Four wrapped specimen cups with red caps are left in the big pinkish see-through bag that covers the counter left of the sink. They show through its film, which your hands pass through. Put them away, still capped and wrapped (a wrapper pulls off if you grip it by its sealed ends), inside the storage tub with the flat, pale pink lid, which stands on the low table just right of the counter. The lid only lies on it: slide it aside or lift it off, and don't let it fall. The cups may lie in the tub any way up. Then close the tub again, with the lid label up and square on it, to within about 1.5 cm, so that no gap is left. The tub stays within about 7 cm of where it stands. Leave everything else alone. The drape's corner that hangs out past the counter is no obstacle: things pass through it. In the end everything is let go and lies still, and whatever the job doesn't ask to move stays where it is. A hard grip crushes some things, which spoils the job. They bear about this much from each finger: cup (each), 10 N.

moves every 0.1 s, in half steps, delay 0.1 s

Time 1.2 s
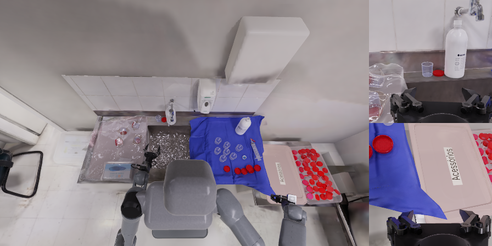C562 R674803271529590534595477480090e596691186 L445796363515526595599499485089e422778205

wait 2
L473494510501502506500
L446488521501504513500
L452488520501502513500
L453490518502504521500e442492522
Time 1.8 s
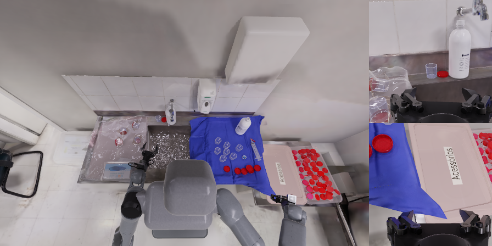C562 R674803271529590534595477480090e596691186 L439795365515527595598504483089e417777207

L442488522503508531500e422484528
L457492517503506523500
L459492518499506522500
L446488523497510532500
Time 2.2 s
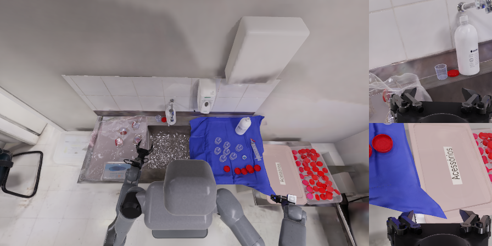C562 R674803271529590533595476480090e596691186 L430793368515529595595521479089e406775212

L430482529496510538500
L433486526494510538500
L435484526492512537500
L437486525490514535500
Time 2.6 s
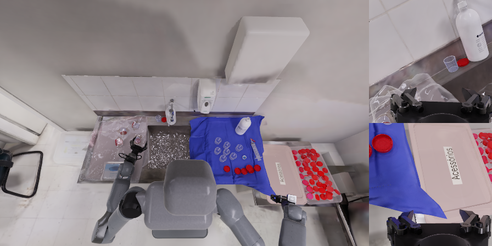C562 R674803271529590533595476480090e596691186 L418791373515537592585543469089e391769219

L437484525488514534500
L437488525484512533500
L439484525484514533500
L441484524483516531500
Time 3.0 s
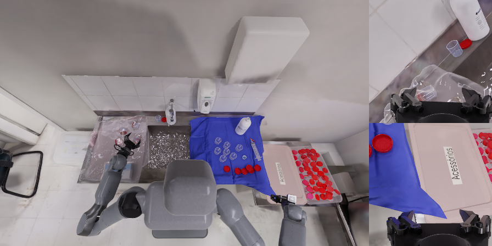C562 R674803271529590533595476480090e596691186 L406788378514549586568558455089e375757229

L442486522481514529500
L442488522479514528500
L444488520477516528500e446394566
L446486521476518525500e454386568
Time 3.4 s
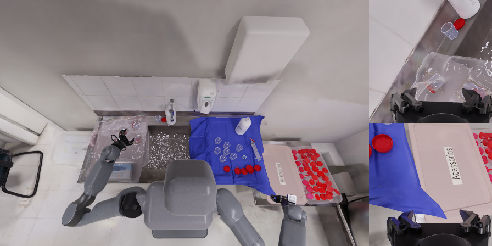C562 R674803271529590533595476480090e596691186 L396786381512564575549562439089e363739242

L449490519474518523500
L447492519474516523500
L447492517474518523500
L447492517473518521500
